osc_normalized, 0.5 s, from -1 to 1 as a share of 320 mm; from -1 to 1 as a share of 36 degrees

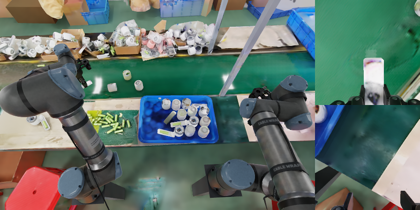R 260 -532 173, 0 0 -100, 51 -86 0, 71. L 638 470 69, 0 -1 -100, -79 -61 0, 28. Camera -98 -22 975, 51 -1 -86, -5 -100 -2

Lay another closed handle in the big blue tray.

[0.000, 0.000, 0.000, 0.000, 0.000, 0.000, -0.62, 0.002, -0.002, 0.000, 0.000, 0.000, 0.000, 0.78]
